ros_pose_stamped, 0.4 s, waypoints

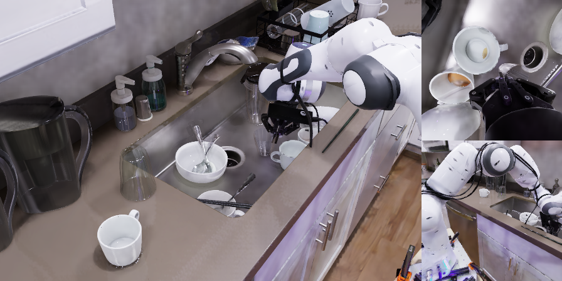R 663 -259 -131, 11 10 -99, 76 63 15, 5. Camera -15 687 768, 56 -54 -62, -69 -72 0
pose: {position: {x: 0.6628, y: -0.2586, z: -0.1312}, orientation: {x: 0.426, y: 0.902, z: 0.069, w: 0.030}}
gripper: {position: 0.0052}

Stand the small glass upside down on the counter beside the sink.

pose: {position: {x: 0.6542, y: -0.2356, z: -0.0728}, orientation: {x: 0.426, y: 0.902, z: 0.067, w: 0.028}}
gripper: {position: 0.0005}
